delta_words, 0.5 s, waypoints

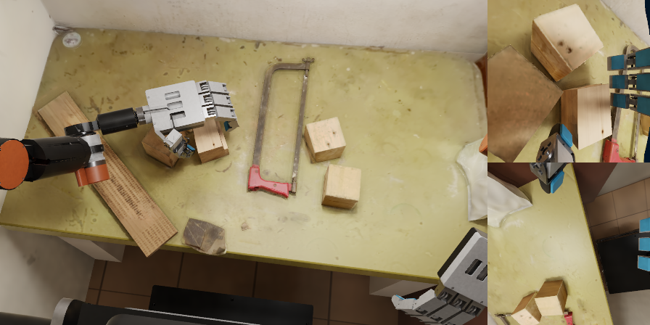R 450 1015 156, 7 84 55, 87 -32 38, 141, tips -102 -34 150, -164 -200 127, -135 -219 125, -105 -236 123. L -106 1098 486, 0 100 9, 69 -7 72, 83, tips -103 52 142, -124 154 144, -94 168 143, -62 177 139. Camera 1167, 0 93 36, 100 0 0

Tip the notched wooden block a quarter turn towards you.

R open 1r500500500 L left 1 down 6 away 1 tipaway 0 open 3t500499500i500499500m500500500r500500500
